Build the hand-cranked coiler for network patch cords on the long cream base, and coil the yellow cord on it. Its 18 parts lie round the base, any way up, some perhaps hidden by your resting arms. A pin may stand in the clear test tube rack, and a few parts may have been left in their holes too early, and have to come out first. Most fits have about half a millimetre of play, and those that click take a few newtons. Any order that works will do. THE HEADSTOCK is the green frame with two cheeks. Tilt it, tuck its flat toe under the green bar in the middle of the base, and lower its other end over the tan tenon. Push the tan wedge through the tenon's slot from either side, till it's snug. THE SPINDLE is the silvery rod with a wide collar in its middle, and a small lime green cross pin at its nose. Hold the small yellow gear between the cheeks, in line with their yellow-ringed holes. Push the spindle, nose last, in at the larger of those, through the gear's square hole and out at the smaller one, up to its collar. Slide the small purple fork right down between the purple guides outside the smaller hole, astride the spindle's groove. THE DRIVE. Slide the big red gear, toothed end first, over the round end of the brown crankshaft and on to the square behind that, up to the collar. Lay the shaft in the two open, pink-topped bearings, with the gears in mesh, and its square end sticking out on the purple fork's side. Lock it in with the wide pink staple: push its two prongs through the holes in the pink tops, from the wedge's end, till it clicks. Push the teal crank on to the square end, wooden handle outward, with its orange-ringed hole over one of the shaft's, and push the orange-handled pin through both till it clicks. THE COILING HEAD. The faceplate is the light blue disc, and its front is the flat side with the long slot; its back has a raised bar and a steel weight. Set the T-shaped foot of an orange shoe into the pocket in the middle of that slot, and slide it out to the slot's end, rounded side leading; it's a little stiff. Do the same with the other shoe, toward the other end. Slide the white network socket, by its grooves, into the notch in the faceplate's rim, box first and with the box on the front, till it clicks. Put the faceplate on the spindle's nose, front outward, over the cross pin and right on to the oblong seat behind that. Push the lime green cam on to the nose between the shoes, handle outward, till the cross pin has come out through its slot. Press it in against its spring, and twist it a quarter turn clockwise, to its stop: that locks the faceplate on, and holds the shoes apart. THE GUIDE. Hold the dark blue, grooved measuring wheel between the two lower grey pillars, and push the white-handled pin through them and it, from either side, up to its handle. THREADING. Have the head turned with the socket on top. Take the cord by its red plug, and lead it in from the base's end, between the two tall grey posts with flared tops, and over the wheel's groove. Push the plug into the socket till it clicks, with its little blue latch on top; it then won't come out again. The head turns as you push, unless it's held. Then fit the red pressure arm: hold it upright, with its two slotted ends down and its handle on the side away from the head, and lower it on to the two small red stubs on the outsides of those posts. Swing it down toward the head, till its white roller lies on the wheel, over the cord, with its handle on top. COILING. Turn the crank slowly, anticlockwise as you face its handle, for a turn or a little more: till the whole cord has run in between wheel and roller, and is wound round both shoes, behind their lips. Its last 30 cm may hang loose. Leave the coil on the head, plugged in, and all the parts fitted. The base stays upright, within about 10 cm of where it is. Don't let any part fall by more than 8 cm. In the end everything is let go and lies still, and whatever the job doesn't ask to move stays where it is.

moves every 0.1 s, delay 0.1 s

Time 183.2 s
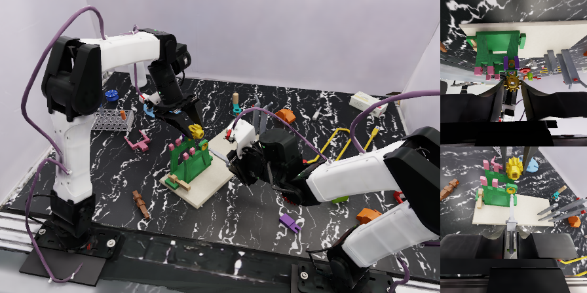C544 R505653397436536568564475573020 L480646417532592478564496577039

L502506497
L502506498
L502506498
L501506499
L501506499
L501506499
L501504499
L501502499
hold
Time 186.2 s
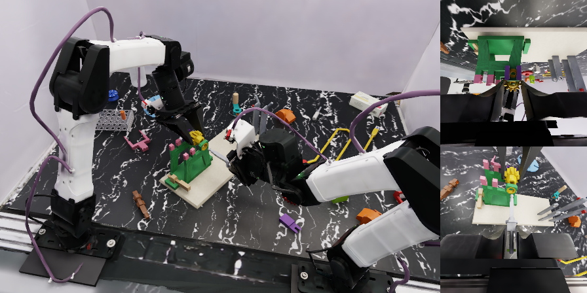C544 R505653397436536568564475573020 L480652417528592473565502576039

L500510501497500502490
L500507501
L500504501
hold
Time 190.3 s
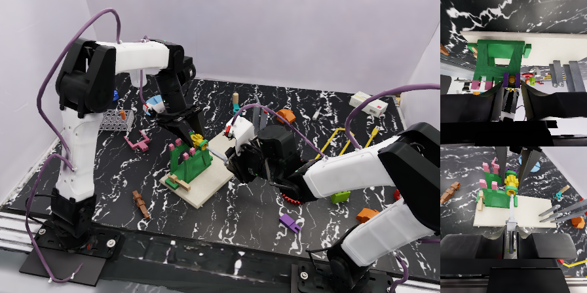C544 R503653398435536567564479574020 L480655417527592470565506576039

hold
hold
hold
hold
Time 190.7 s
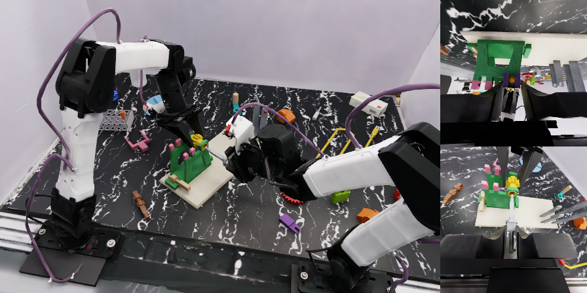C544 R503653398434537566564480574020 L480655417527592470565506576039

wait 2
R500500499
R499500499
R497499500
R495499502
R494499505
R493500506
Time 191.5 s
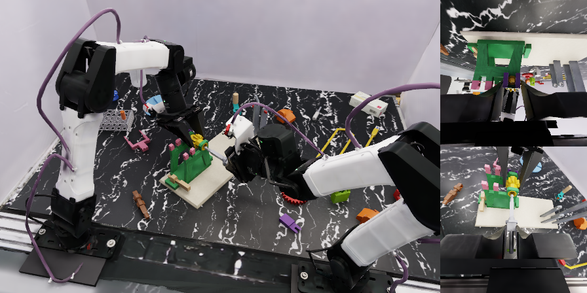C544 R502653398434537566564481575020 L480655417527592470565506576039

R492500506
R492499505500499500490
R492498506
R492498505
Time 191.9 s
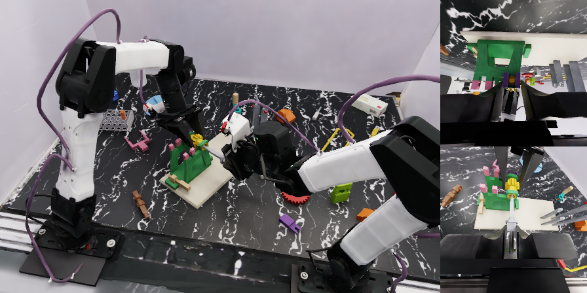C544 R500653400434538565564481575020 L480655417526592471565506576039

R493498504
R494499503
R497500501
R498500500
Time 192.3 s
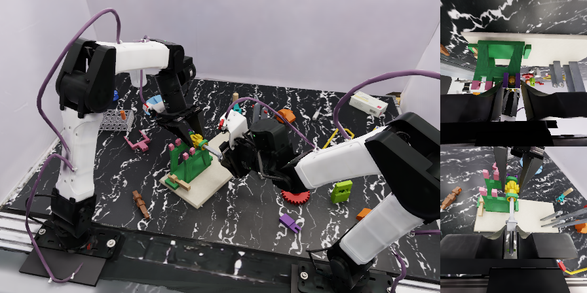C544 R499653401434537565564481575020 L480655417526592471565506576039

R498500500
R498500500
R498500500
R498500500
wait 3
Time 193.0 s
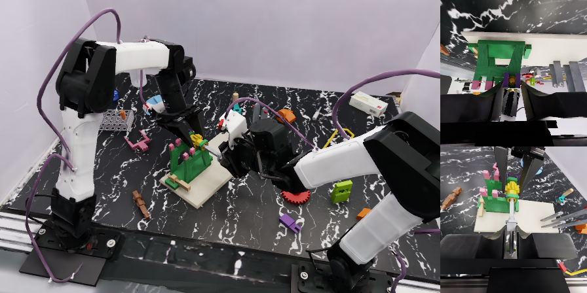C544 R499653402434537565563481575020 L480655417526592470565506576039

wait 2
R497500502
R495500504
R493500505
R493500506
R493500506
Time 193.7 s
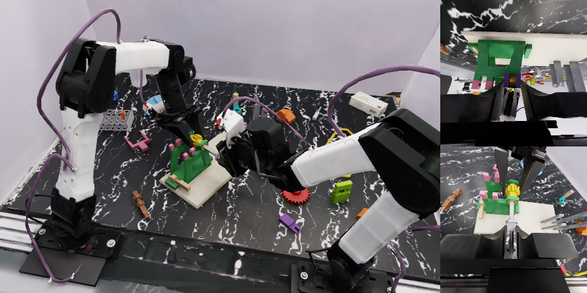C544 R497653403434537565563481575020 L480655417526592470565506576039

R493500506
R493500506
R493501505
R495501503
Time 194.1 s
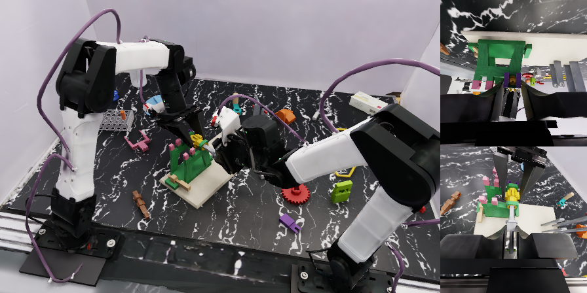C544 R494652405434537565563480575020 L480655417526592470565506576039

R495501503
R495501504498500500490
R496501503
R498502502
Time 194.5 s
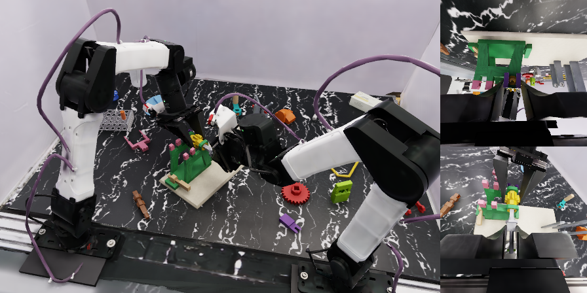C544 R493652406434537565563480575020 L480655417526592470565506576039

R500502499
R500502499
R501502499
R501502499
R501502499
R501502499
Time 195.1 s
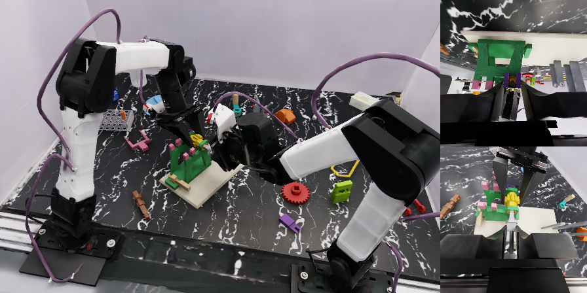C544 R493652407434537565563481575020 L480655417526592470565506576039

R501502499
R501502499
R501502499
R501502499
R501502499
R501502499
R498501502
R496501504
R493500506
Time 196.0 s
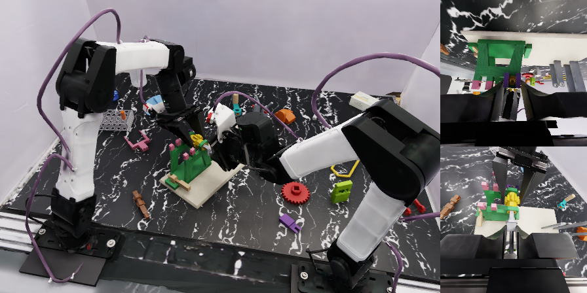C544 R492652407434538565564481575020 L480655417527592470565506576039

R491500507
R493500505
R492500506501500501490
R492499506
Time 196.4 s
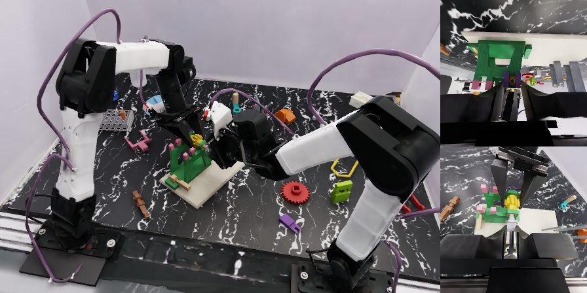C544 R490652409434538565563482575020 L480655417526592470565506576039

R492499505
R492499506
R491499506
R491499506
